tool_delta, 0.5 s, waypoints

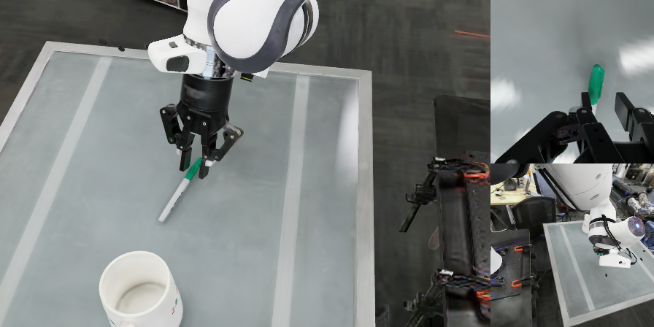R -82 691 514, -17 91 -39, 90 -1 -43, 31. Camera 719, 0 80 60, 100 0 0

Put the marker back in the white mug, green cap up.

R505496513501500500501
